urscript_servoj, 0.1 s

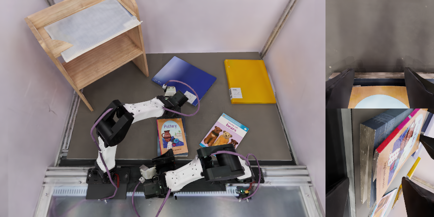R joints 101 118 65 -40 58 3, 84 14 28, 83 14 -54, 54 9 84, 67. L joints -50 113 76 -31 -25 -47, 309 17 29, 53 2 -85, 3 -100 0, 63. Camera -166 12 954, 48 4 -87, 0 -100 -4
servoj([1.7619, 2.0641, 1.1363, -0.6898, 1.0167, 0.0455]) # right
rq_move(63) # right
servoj([-0.8667, 1.9718, 1.3190, -0.5365, -0.4360, -0.8134]) # left
rq_move(75) # left

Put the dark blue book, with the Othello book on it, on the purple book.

rq_move(61) # right
servoj([-0.9173, 1.9560, 1.2424, -0.5517, -0.3960, -0.8583]) # left
